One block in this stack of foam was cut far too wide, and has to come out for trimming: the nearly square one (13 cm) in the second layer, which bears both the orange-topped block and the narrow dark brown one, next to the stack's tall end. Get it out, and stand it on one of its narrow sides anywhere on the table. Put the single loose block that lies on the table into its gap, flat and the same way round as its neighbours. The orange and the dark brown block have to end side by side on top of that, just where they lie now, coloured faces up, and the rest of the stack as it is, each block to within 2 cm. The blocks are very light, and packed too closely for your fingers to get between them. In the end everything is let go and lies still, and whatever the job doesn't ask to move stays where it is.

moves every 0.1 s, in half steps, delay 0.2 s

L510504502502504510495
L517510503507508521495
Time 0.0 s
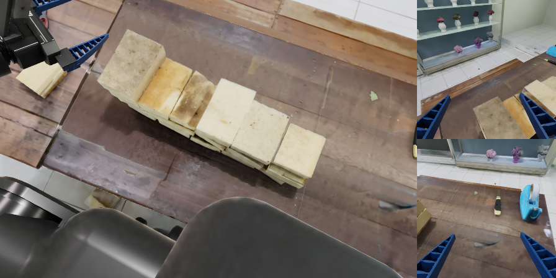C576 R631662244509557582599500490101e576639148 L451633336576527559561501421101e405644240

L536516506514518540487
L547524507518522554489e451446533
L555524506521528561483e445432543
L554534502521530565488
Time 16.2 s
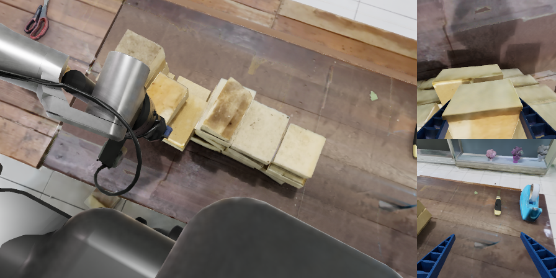C576 R631662244509557582599500490101e576639148 L471680301498599514414491549079e413582295

L493412529505498496490
L478446543505498498490
L442478566502492499490
L420496585502490499490
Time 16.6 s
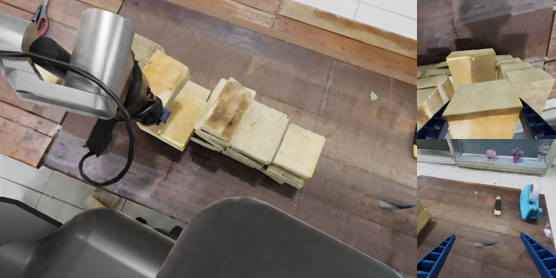C576 R631662244509557582599500490101e576639148 L469662305499599516414491550079e408572289

L417512575502486499490
L433518556500490500490
L460528533
L481538517
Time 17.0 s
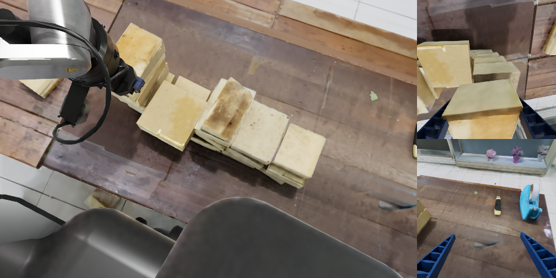C576 R631662244509557582599500490101e576639148 L455663320498599516411491545079e401571282

L494526505
L496508502
hold
hold
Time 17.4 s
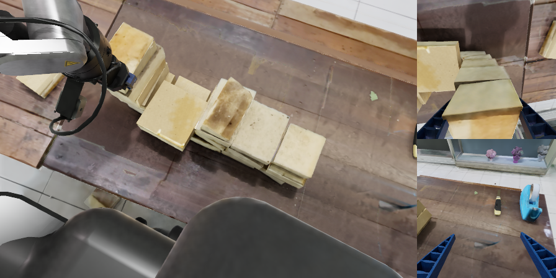C576 R631662244509557582599500490101e576639148 L453668321498599516411491544079e401571282

hold
L499500503502498499521
L501500502502498499521
L491500480497500497514
L482500460494498496500
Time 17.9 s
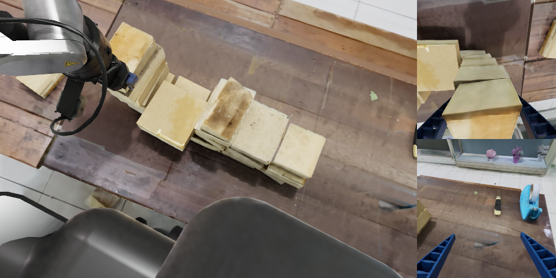C576 R631662244509557582599500490101e576639148 L453668322498599517410491543097e400571280

L473508440487496495500
L473516425481496491500
L492544429471494485500
L511570438462492480500
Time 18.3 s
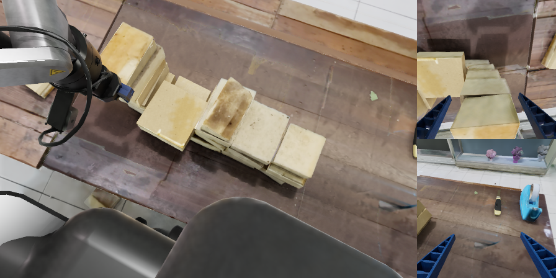C576 R631662244509557582599500490101e576639148 L449669311503600508410499543099e398570277

L522580451461490478500
L523578459463486477500
L522570470471476465500
L518562481477466453500
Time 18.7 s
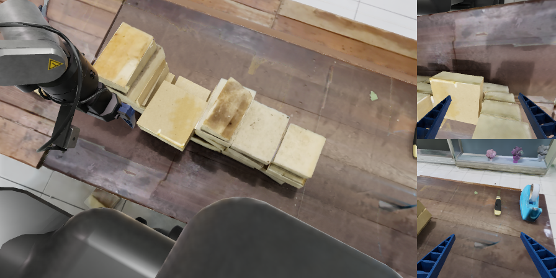C576 R631662244509557582599500490101e576639148 L453684300520596482410525535099e398573278

L506546484483464457500
L498532496491470471500
L496526495490470474500
L502520499494476476500
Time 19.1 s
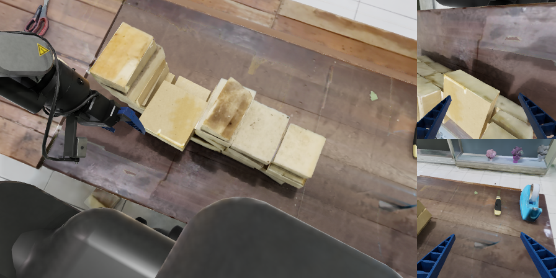C576 R631662244509557582599500490101e576639148 L457692298552583480417555512099e398579281

L500522500494466468500
L506520504496456451500
L498526505495446445500e465602457
L496526511497442444500e451632410
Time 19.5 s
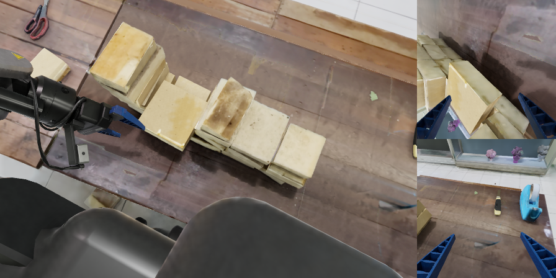C576 R631662244509557582599500490101e576639148 L459695299575566491433574495099e395589278

L493520514498440442500e455644380
L483518516500434441500e470650365
L476516511498448457500e490610390
L487510506497470475500
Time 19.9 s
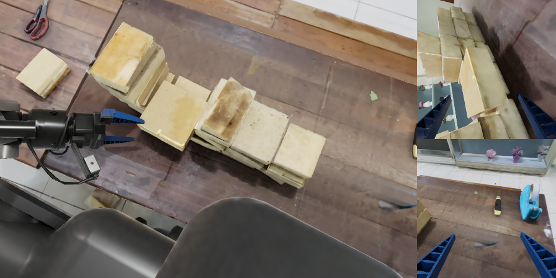C576 R631662244509557582599500490101e576639148 L460698301592533521471593477099e391609267

L500500509501488488500
hold
hold
hold
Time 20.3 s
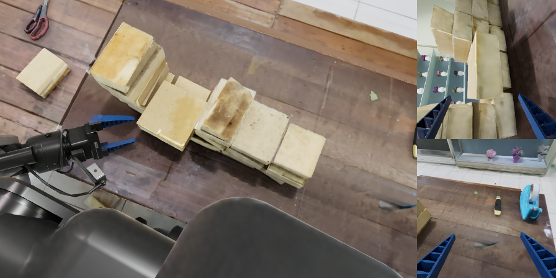C576 R631662244509557582599500490101e576639148 L459700302592524532485595473099e390621255

hold
L516502506
L531506510
L550508519
L561512523e516536486
L557510518e515536480
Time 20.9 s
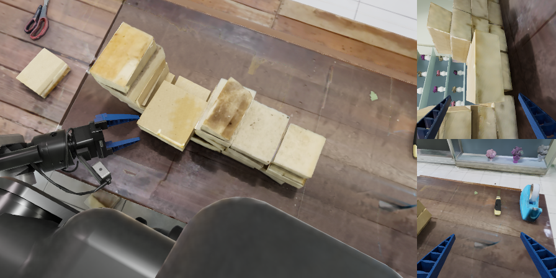C576 R631662244509557582599500490101e576639148 L464701304591524533485595473099e391623255

L541504519
L522490510500500500472
L511472504500500500472
L498468501500500500463e486486473
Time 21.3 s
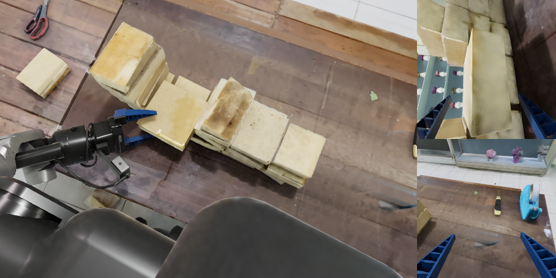C576 R631662244509557582599500490101e576639148 L473702307592523533485595473087e393627253

L497470499500500500477e488490468
L498476501502498499471
L500480500500500500481
L500490500501502502484
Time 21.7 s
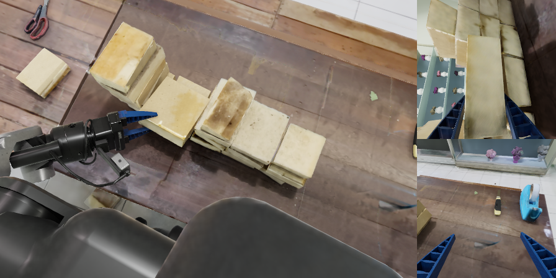C576 R631662244509557582599500490101e576639148 L473696307592523533486595473050e391625250

L500496500500502500485e500502491
L500500500500500500485e502506490
hold
hold
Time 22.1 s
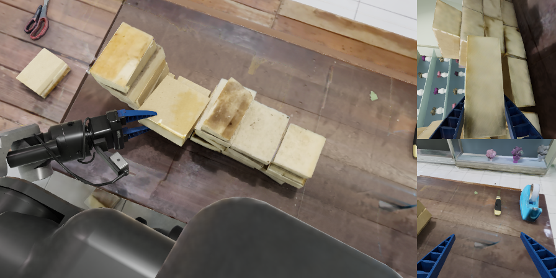C576 R631662244509557582599500490101e576639148 L472695307592523533485595473049e390624249

hold
hold
hold
L492498482
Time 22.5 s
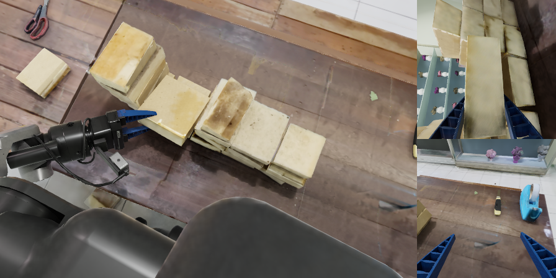C576 R631662244509557582599500490101e576639148 L473695307592523533486595473049e390624247

L482498464
L459496429500504500490
L444492405e485480419
L435496391500504500490e490482401
L436492393
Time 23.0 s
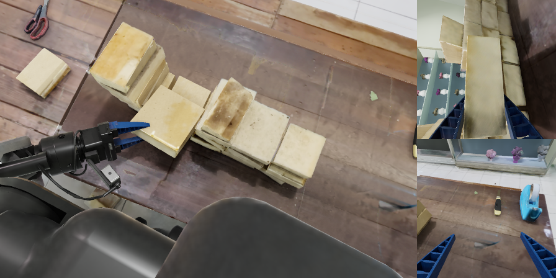C576 R631662244509557582599500490101e576639148 L466694294593523530485595474049e388621240

L440496420504498505490
L444500440508496507490e507484429
L431502474519488518490e518490413
L417504500528478527490
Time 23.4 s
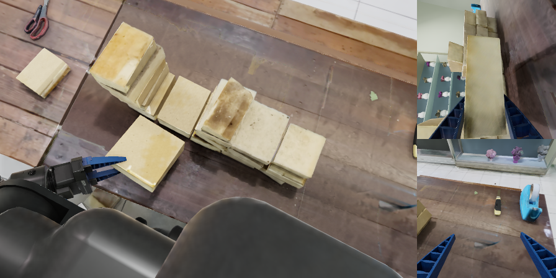C576 R631662244509557582599500490101e576639148 L454692276592523530483596478049e388616224

L401504518537472534490
L392504523541468538490e563520392
L389506531544466544490e596552386
L389502541545466546490
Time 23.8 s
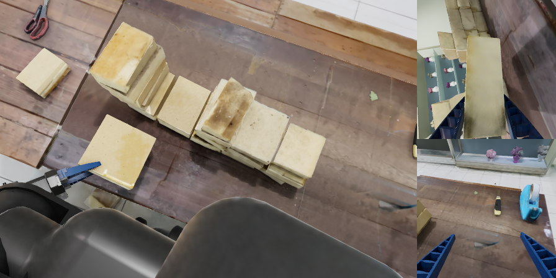C576 R631662244509557582599500490101e576639148 L436693278579532552463593498049e396618207

L407498562540474550490
L424496578535480554490e588580486
L454490602528490557490
L474490617517496558490
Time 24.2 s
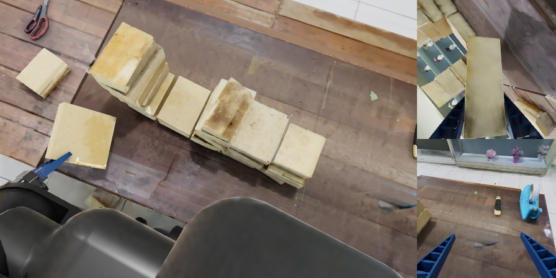C576 R631662244509557582599500490101e576639148 L417695289554539575431571513049e411629195

L500484627507506560490
L516488629502512563490e442494551
L528492621503516556490e435494569
L527496608504514547490
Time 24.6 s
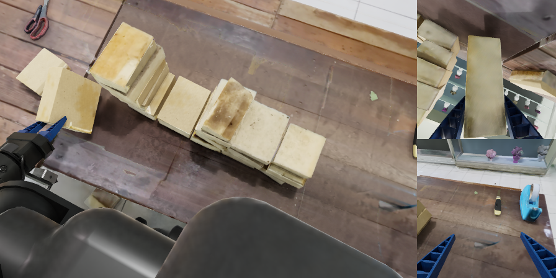C576 R631662244509557582599500490101e576639148 L413694314533554577407532517049e410633200

L520500563502510528490
L522510545505510515490
L520528544503512516490
L522528543503512512490
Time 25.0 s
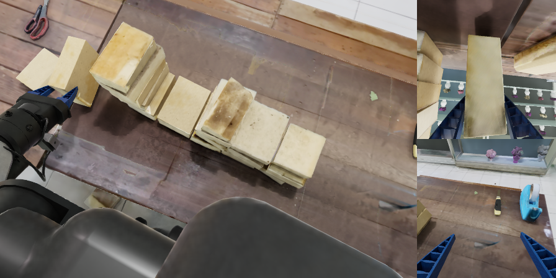C576 R631662244509557582599500490101e576639148 L417695329525560576403510524049e402634212

L519524533503510507490
L511516515502506504490
L504504505
hold
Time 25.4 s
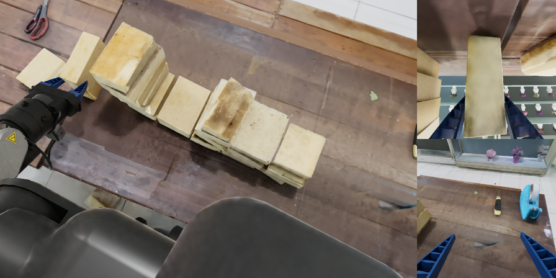C576 R631662244509557582599500490101e576639148 L420699336526560576405502531049e402637218

hold
hold
L500500500500500500528
L500500500500500500528
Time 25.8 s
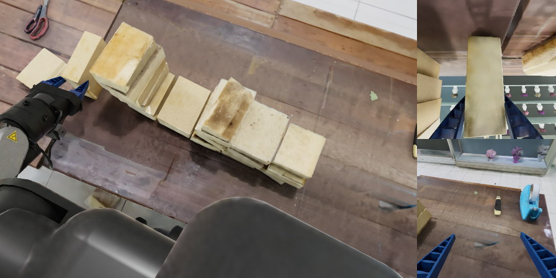C576 R631662244509557582599500490101e576639148 L420699336526560576405502531049e402637219

L496490486500500500523
L492478473500500500507
L475468463496502502510
L466462458495504504508
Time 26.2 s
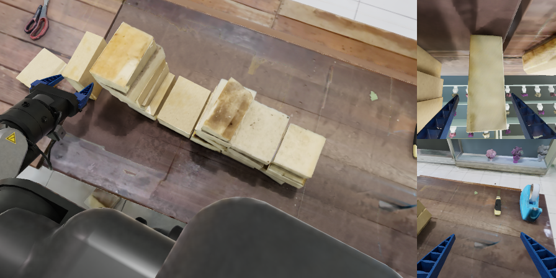C576 R631662244509557582599500490101e576639148 L420697333527560576405502532078e400634217

L446466478488508512512
L437474498479514516509
L423490519470516527510
L415510525462516533506
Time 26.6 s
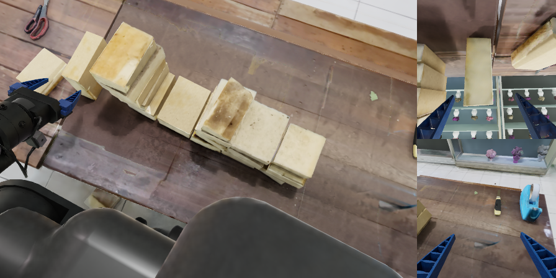C576 R631662244509557582599500490101e576639148 L411691329528568568407500538093e394624219

L412526533458514539505
L414536537455512542500
L424546532456510539500
L429544532460508538500
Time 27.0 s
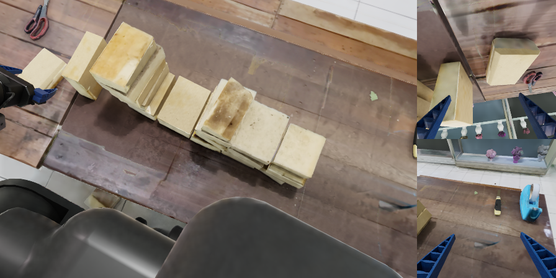C576 R631662244509557582599500490101e576639148 L392697333511591540413490549100e386614240

L449534523469506529500
L470520520480504520500
L489512509491502509500
L500502504
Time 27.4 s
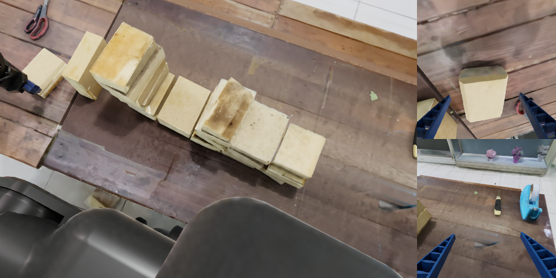C576 R631662244509557582599500490101e576639148 L381705337492598517418484555100e388611260

hold
hold
L505512498
L511522495500502500500
L511542500
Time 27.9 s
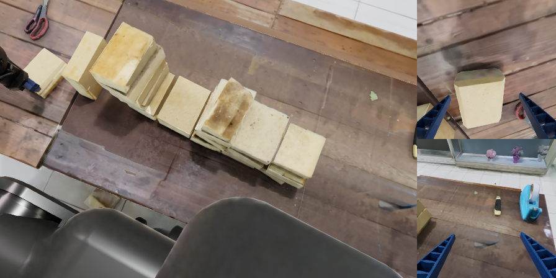C576 R631662244509557582599500490101e576639148 L381706338491598517419483556100e390613264

L502554505
L501550506
L501540506
L502520505
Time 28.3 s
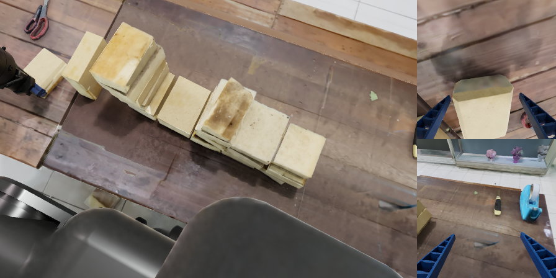C576 R631662244509557582599500490101e576639148 L381715338491598517419483556100e392618265

L503508503
L503502501
hold
hold
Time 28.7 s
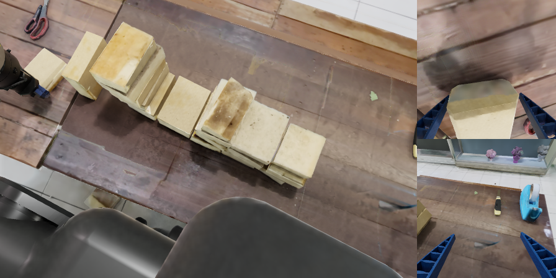C576 R631662244509557582599500490101e576639148 L381717339491598517419483556100e394620266

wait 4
L500500500500500500471
L500498500500500500471
L500498500500500500482
L498498501500500500484
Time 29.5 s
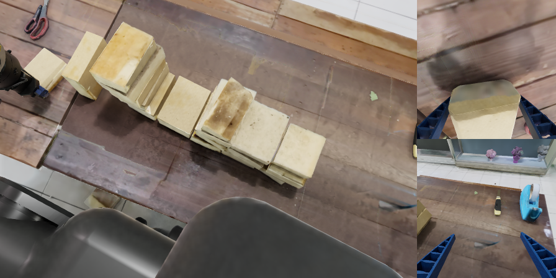C576 R631662244509557582599500490101e576639148 L381717339492598517419483556088e394620266

L492488486500500500484
L485478472500500500484
L467458442
L457444419
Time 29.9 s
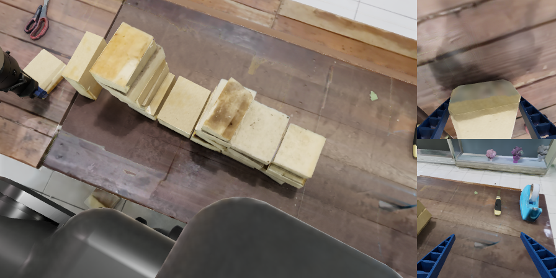C576 R631662244509557582599500490101e576639148 L380715336492598517419484556088e391617262

L463444409
L481450414497500499490
L522466427497502497490
L554480436494502496490
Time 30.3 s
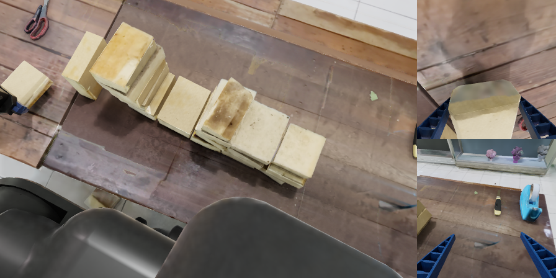C576 R631662244509557582599500490101e576639148 L375705319493598516419485556088e384606249

L592490441493502494490
L608496442495502494490
L619498444494504492490
L619498442492502493490
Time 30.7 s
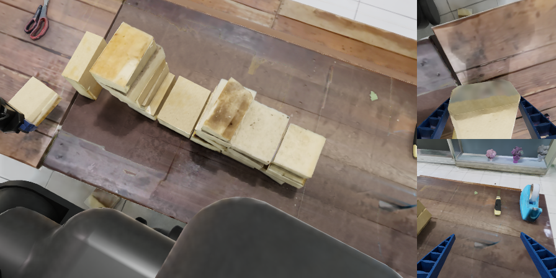C576 R631662244509557582599500490101e576639148 L392702307496599513419489557088e382601241

L620498441492504493490
L623498442492504493490
L626496448492506493490
L627494451492508493490
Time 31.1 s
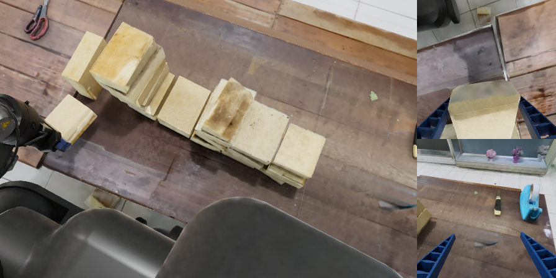C576 R631662244509557582599500490101e576639148 L416702295501600507418497558088e382603240

L627490456491508495490
L628486458492510497490
L625484466493514499490e533538606
L622484469491514500490e548546616
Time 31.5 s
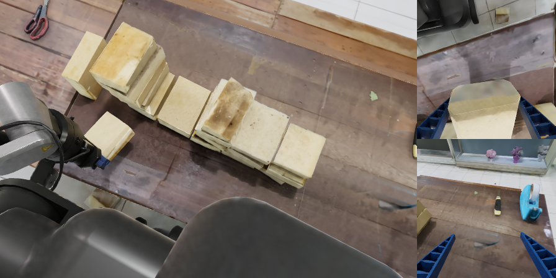C576 R631662244509557582599500490101e576639148 L441700284503600500420503560088e386611249

L585488479494514501490
L566490486497510497490
L532496492e520508535
L515498500e506490524
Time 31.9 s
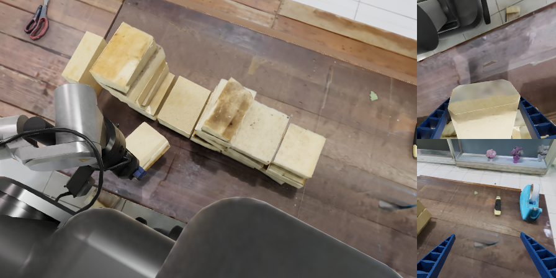C576 R631662244509557582599500490101e576639148 L459698279503600495425506566088e393619264

L498498501
hold
hold
hold
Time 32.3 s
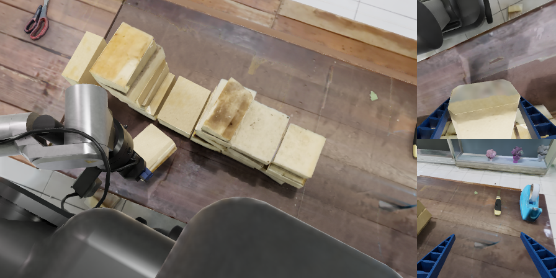C576 R631662244509557582599500490101e576639148 L460698279503600495425506566088e396620270

hold
L512502517506492504490
L524504533511486506490
L544508559518480510490e564488598
L553512579524474515490e597470632
L555510587526480514490
L552512575521484512490
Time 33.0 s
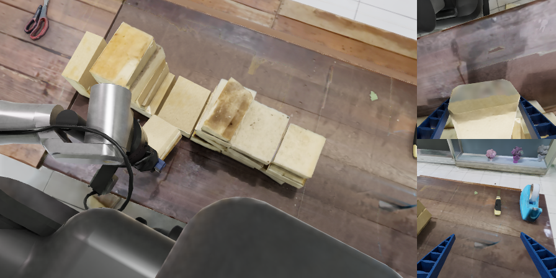C576 R631662244509557582599500490101e576639148 L468700289495600506415493551088e406620281

L538518555512490508490
L524522539506498504490
L510516517e520488515
L505504506e510482513
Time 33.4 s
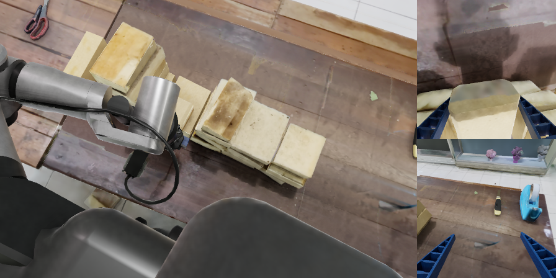C576 R631662244509557582599500490101e576639148 L475703301489598515411483543088e420617295

L498498505
hold
hold
hold
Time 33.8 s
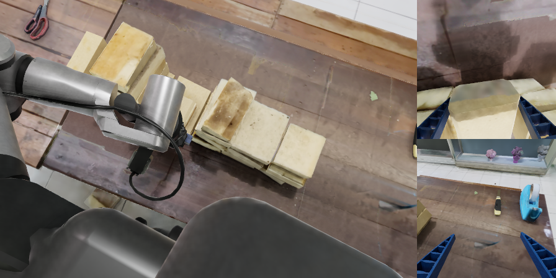C576 R631662244509557582599500490101e576639148 L476704302489598515411483543088e422616296

hold
L500500500500500500514
L500500500500500500514
L494484492500500500510
L490468483e498454514
L482442480e488430517
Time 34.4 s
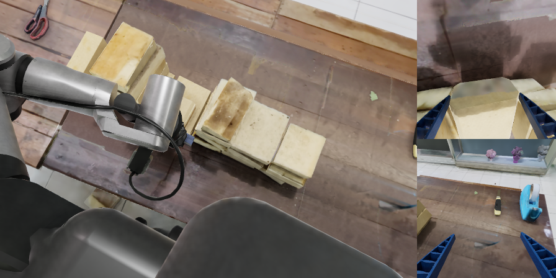C576 R631662244509557582599500490101e576639148 L475703301488598515411483543100e421613297

L471424480
L454422501502502495500
L444424526502502490500
L427422546502500490500e414368436
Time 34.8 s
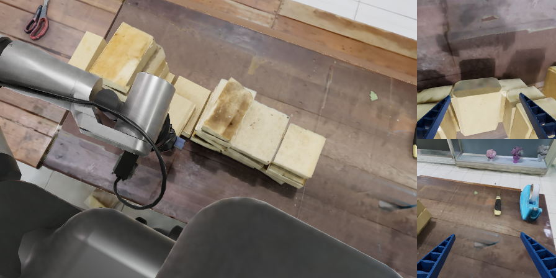C576 R631662244509557582599500490101e576639148 L469689297490598515412485544101e415599295

L421420553502500490500e421364413
L426416555506498493500
L437416550504496494500
L462432537
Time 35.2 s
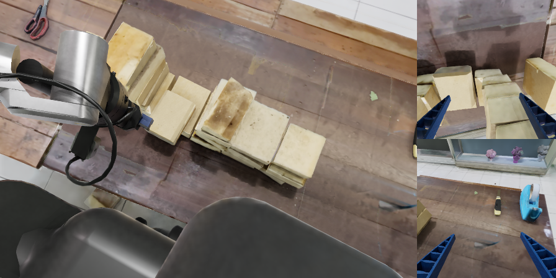C576 R631662244509557582599500490101e576639148 L454673307497599515411490545101e401576282

L480448529
L495476513
L499492507
hold
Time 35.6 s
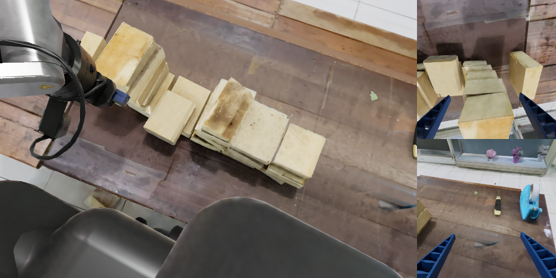C576 R631662244509557582599500490101e576639148 L448663312498599516411491544101e397566273

hold
L507504510
L512510521
L517518534
L522522543
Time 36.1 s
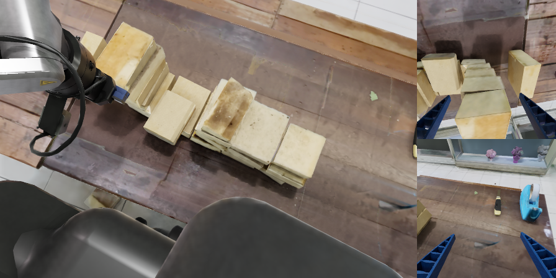C576 R631662244509557582599500490101e576639148 L449664314498599516411491544101e397567275

L520520535
L516516526
L508510514500500500462
L504504505500500500462
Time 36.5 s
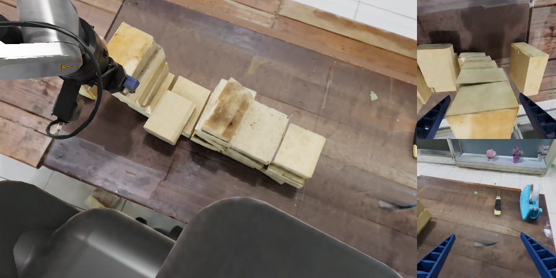C576 R631662244509557582599500490101e576639148 L452668321498599516410491544101e399572280

L503502501500500500476
L503502501500500500484
L502502499500500500484
L500500500500500500485
